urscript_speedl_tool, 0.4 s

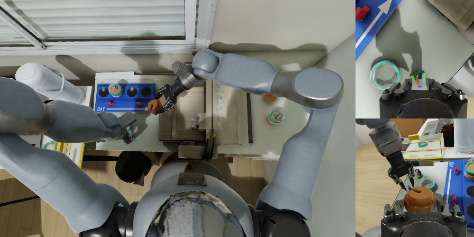R -138 840 242, -71 60 -38, -27 27 93, 64. L -276 969 128, -1 100 -1, 62 0 -79, 28. Camera 1002, -4 97 22, 100 5 0

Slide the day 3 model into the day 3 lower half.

speedl(in_tool([0.000, 0.000, 0.000, 0.00, 0.00, 0.00]), a=5) # right
rq_move(198) # right
speedl(in_tool([0.001, -0.002, 0.002, 0.00, 0.00, -0.01]), a=5) # left
rq_move(197) # left
